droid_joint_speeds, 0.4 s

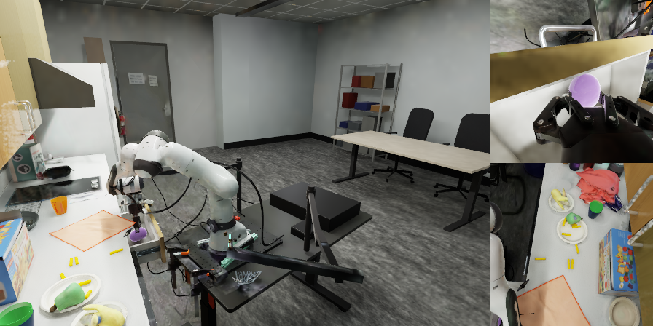R joints -18 54 -51 -112 63 105 -83, 270 -417 -112, 16 45 -88, 34 81 48, 59. Camera 701 971 716, -63 -72 -30, -75 66 0

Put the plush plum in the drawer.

[0.01, 0.00, 0.00, 0.00, 0.00, 0.00, 0.00, 0.78]
